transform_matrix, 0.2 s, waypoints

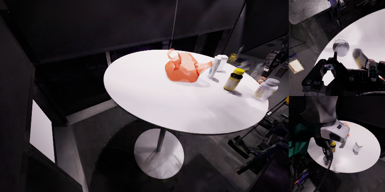R 364 -161 117, -2 3 -100, 42 91 2, 64. Camera 294 520 332, 65 -44 -62, -54 -84 3
matrix: -0.906 0.422 -0.017 0.364 0.422 0.906 0.026 -0.161 0.027 0.016 -1.000 0.117; gripper: 0.064

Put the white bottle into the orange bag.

matrix: -0.914 0.406 -0.001 0.358 0.406 0.914 0.001 -0.174 0.001 0.000 -1.000 0.121
